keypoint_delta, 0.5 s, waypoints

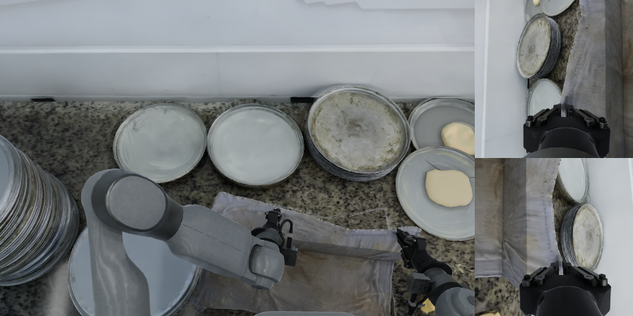R 454 1064 319, -5 66 75, 9 -75 66, 10. L 114 1039 371, 25 69 68, -7 71 -70, 10. Camera 1268, 0 89 46, 100 0 0

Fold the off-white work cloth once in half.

R498495462501496503500505495 L498488466498508489498520483
